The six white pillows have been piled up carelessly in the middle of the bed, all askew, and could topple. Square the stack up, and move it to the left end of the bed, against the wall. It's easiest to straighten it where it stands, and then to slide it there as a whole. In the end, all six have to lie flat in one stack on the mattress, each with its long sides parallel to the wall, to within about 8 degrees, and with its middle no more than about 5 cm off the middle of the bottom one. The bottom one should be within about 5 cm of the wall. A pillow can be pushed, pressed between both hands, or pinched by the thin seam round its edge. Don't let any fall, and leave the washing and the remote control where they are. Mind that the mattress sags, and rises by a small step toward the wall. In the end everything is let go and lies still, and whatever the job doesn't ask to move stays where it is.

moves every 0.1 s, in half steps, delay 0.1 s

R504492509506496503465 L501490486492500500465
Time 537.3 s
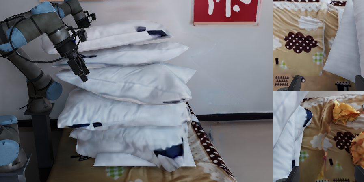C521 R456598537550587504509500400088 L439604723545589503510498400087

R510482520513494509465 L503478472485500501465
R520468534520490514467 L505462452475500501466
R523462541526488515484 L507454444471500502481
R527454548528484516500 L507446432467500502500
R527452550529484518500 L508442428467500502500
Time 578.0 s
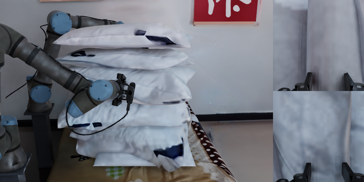C521 R490622575524535590483593468053 L503622666508534406489407466052

R504506509498500500460 L498500487500502500460
R504504509498500500460 L498500489500502500460
R503502507500500500460 L498500491500502500460
R501498504500500500466 L499500494500500502463
R499496504500500500478 L499498494500500502472
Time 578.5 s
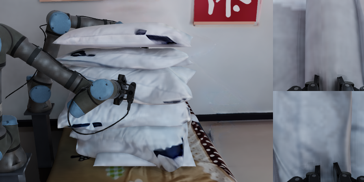C521 R491623577525536590483593468023 L502622665507534406489407466027

R499496504500500500478 L502496500500500502473
R502488500500500500478 L501488496500500502473
R500478502 L500478498
R500466502 L500470498
R500462502 L500464498
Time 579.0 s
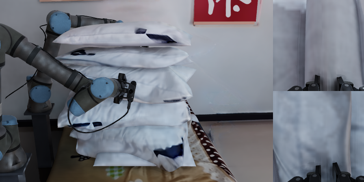C521 R491620577525536590482593467021 L502619665507534406490407466026

R500472502 L500474498
R500486502 L500488498
R500496502
R500496502
R500496502
R500496502
R500496502
R500496502
R507496507500494498490 L491498504500494498490
R514496513500488498490 L482498511500490498490
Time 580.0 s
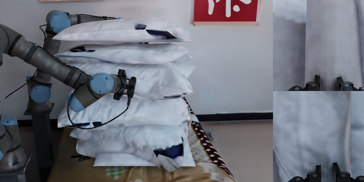C521 R491617577524536590482593467021 L502616665508534406489407466026

R519496516502484498490 L473498515500484500490
R514498513502488500490 L482496511500490500490
R514498513502488500490 L482498509500488500490
R515498515500488500490 L482496511500488500490
R521498518500484500490 L473498515500484500490
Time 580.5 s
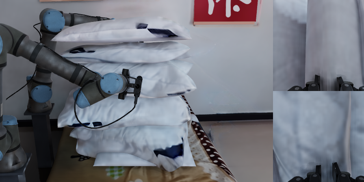C521 R494617579515536592486593466021 L497616669517534408493407464026

R513498515500490500490 L482496509500490500490
R513498515500488498490 L482498509500490500490
R515500515500488498490 L480498508498488500490
R520498520500482498490 L471498513498484500490
R522498523502484500490 L471498513498484500490
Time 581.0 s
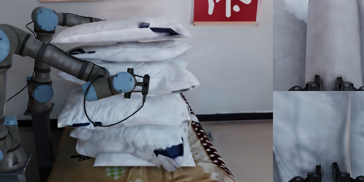C521 R498617582507536593489593465021 L492616671525534409496407464026

R522498523502484500490 L473498513500484500490
R520500522502484500490 L473498511500484500490
R520504522500484500490 L474502509500484500490
R520508524500484500490 L474506509500484500490
R520512524500484500490 L474512509500484500490
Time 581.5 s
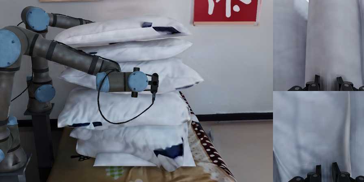C521 R503618587495536593494593464020 L485617674537534414501407463026

R513508517500488500490 L483506505500490500490
R508514512500494500490 L491514502
R505522507 L498520500
R503526507500498498490 L496524499498498500490
R501520504502498500533 L498516500498498500526
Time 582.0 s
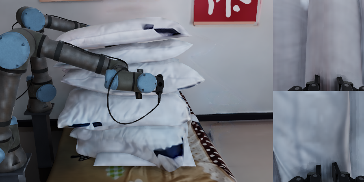C521 R505622589490536593496593463020 L483621675541534416502407463026

R499512504502498500533 L500510500498498500526
R502506492502498500533 L500504510500500500526
R502506480500500500522 L500502522500500500519
R504504468500500500509 L497500534500500500507
R504504470 L500500531
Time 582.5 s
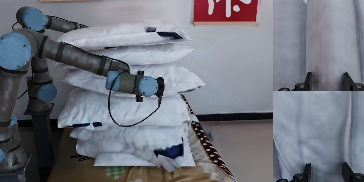C521 R505623586490535593496593464053 L482622678542534416503407464052

R504504470 L498502530
R504506470 L498504530
R504508468 L497506534
R504506470 L500504531
R503514474 L497512524
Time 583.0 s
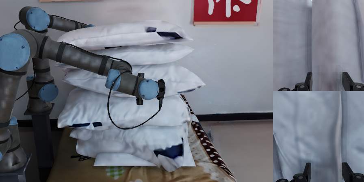C521 R505623580489535593496593464053 L482622685542534416502407464052

R505518476 L495522517
R507526477 L491530515
R506520481 L491526513
R505526487498500498500 L492526509500498500500
R506528491 L491528504
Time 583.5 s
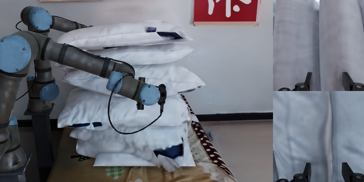C521 R506627575490535593497593464053 L480627689542534416502407464052

R506536491 L489532502498496500500
R506532491500500498500 L491528502
R505534493 L492528500
R505534495 L492528500500498500500
R505536495500500498500 L490532500
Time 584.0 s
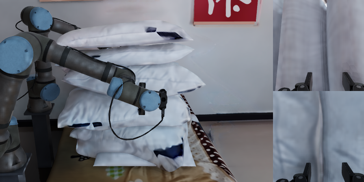C521 R508633574490536593499593464053 L478633689544533416503407464052

R505532497 L490530500500496500500
R505534497 L490528500
R505534497500500498500 L490530500498496498500
R505538497 L490530500
R505532497 L492528498498496500500
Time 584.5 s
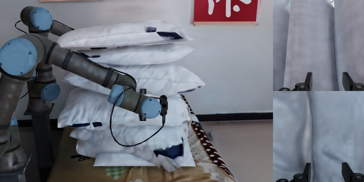C521 R509640573491536593501593464053 L475641689546532417503406465052

R504534499500500498500 L492528498
R505534497 L490530498500496500500
R505538497 L490532498
R505532497500500498500 L490528498500496498500
R504532499 L492528498
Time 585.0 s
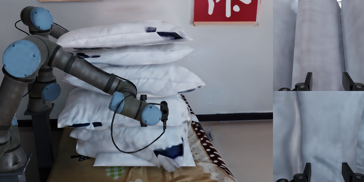C521 R510646573492536593502593464053 L473647688548533418503407464052

R504534499 L490528500498496500500
R504536499500500498500 L490530500
R505534497 L492528498
R505530497 L492526498500498500500
R504528499 L492524498
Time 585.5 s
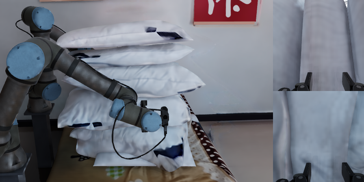C521 R511653572492536593504593465053 L471653688550532419503406465052

R502526498 L492522498
R502524498500500498500 L494520499498498500500
R502522498 L496518499
R502520498 L496516501
R500518500 L498512500
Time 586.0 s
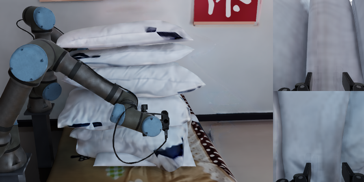C521 R512657572493536593505593465053 L469657688551531420504406466052

R500516500 L496512499
R500516500 L496512499
R502516498 L496512499
R500514498 L496512499
R500512498 L498510500
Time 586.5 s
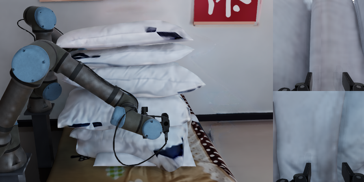C521 R512659572493535593505593465053 L469659688551531420503406466052

R502510500 L498508500
R502512500 L498508500
R500512500 L498508500
R500510500 L498508500
R500510500 L498506500
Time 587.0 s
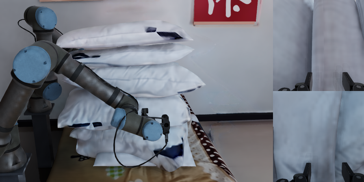C521 R512661572493536593505593465053 L468661687551531420503406466052

R500510500 L498506500
R500510500 L498506500
R500510500 L498508500
R500512500 L498508500
R500510500 L498508500
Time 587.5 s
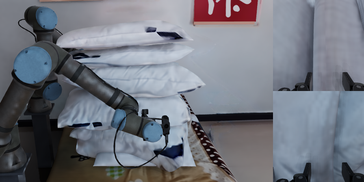C521 R512662572493535593505593465053 L468662687551531420503406466052

R500510500 L498506500
R500510500 L498506500
R500510500 L498506500
R500508500 L500504500
R500506500
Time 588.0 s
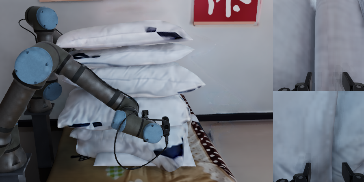C521 R513663572493535593505593465053 L467663687551531420503406466052

R500506500
hold
hold
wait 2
R498506510 L500502492
R498510522 L500506482500498498500
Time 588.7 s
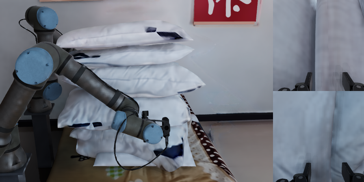C521 R513664572493536593505593465053 L467664687551531420504406466052

R497512526500502500500 L501506476
R497508528 L501504474
R497504528 L501500476
R498500532 L501502474
R498498520 L501500484
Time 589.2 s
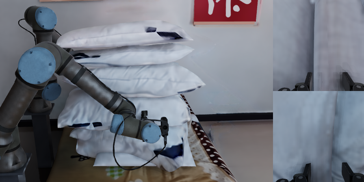C521 R512666577494536593505593465053 L468665682552531420503406466052

R499498518 L501500484
R499498518 L499500485
R499498524 L500500480
R498500522 L499500484
R499500516 L501500486
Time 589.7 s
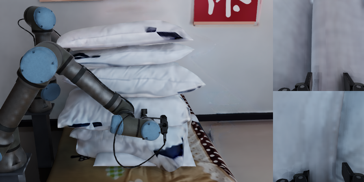C521 R512666582494536593505593465053 L468665678552531420503406466052

R498500512500500500460 L500500490500500500460
R498500510500500500460 L500500488500500500460
R498498508500500500460 L500500492500500500460
R499500504500500500466 L499498494500500500464
R499500504500500502474 L500498498500500500476
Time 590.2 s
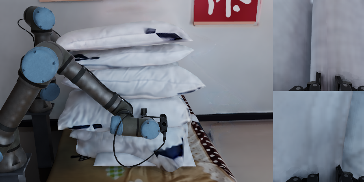C521 R512666584494535593505593465026 L468665677552531420503406465023

R497498504500500500475 L500496498500500500477
R497490504500500502475 L498488498498500500477
R497480504 L498480498
R499468504 L500468500
R501458504 L502462500
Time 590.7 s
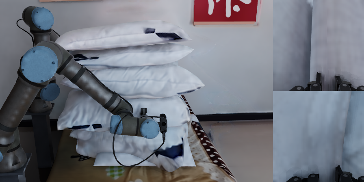C521 R511664584494536593504593465026 L468662677552531420504406466022

R501466504 L502472500
R502480502 L502486500
R502490502
R502490502
R502492502
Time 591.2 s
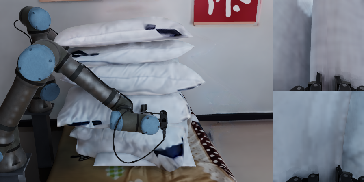C521 R511661584494536593504593465026 L468659677552531420504406466021

R502492502
R502492502
R502492502
R501492506500502498490 L511498506500502500490
R502492509500506498490 L520498512500506500490
R502492511500508498490 L527498518500508500490
R502490511500508498490 L525498517500508498490
R500492510500506498490 L525500517500508498490
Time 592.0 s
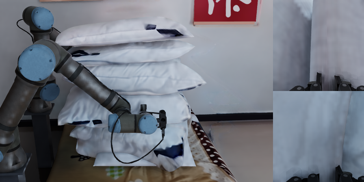C521 R512661585498536593503593464026 L472659679549531418502406466021

R500492510500506498490 L527500518500508500490
R500494510500506500490 L527500518500508500490
R502494511500508500490 L525498517500506500490
R502496513500508500490 L525498517500508500490
R500496512500508500490 L528500516500508500490
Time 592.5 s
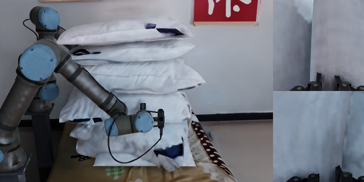C521 R512660587503536593501593464026 L477659684544531416500406466021

R500498512502508500490 L529500516500508500490
R500496510502506500490 L526500515500506500490
R500498512502506498490 L526498515500508500490
R500496512500506498490 L526500515500508500490
R500498512500508498490 L528500516500508498490
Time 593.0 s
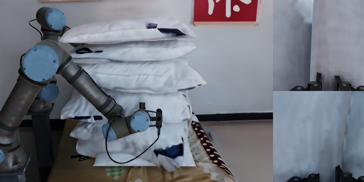C521 R512661589509535593499593464026 L484659688539531413498406466021

R500496512500508500490 L526500515500508500490
R500496512500506500490 L526498515500508500490
R500496512500506500490 L528498516500508500490
R500498512500506500490 L528500514500508500490
R500498512500508500490 L528500514500508500490
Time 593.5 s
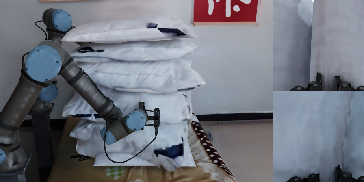C521 R512661591514536592497593464026 L490659691533531411496406466021

R500502512500508500490 L526504513500508500490
R499504514500508500490 L526506513500508500490
R499508514500506500490 L526510513500508500490
R499508514500506500490 L526508513498508500490
R500516512 L518518510
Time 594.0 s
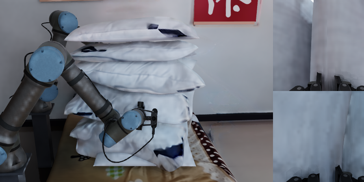C521 R512662594520536591495593464026 L496661695528531409494406466021

R498522508502504498490 L513524507
R499522506 L506524501
R497514504500502500528 L504516499500502500531
R497512504500500502528 L500510498500502500531
R496510491500500502528 L503506507500502500531
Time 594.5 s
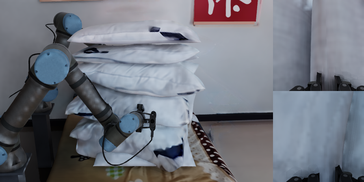C521 R512666595522536591494593465035 L498665696526531409493406467029

R494504478500500500518 L502502519500500500523
R494500468500500500505 L505502527500500500511
R494496470 L505500527
R494496470 L505502525
R492498468 L505502527
